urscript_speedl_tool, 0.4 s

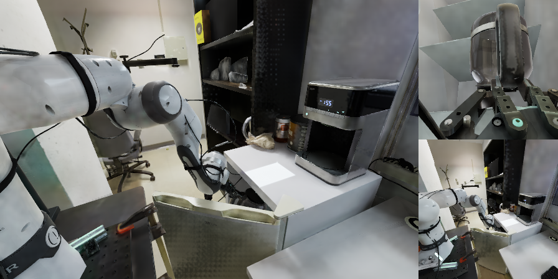R 108 652 703, 65 75 12, -15 -2 99, 31. Camera 463, -3 42 91, 100 7 0

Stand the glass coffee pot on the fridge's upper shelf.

speedl(in_tool([-0.025, -0.013, 0.050, 0.01, 0.05, 0.02]), a=5)
rq_move(255)
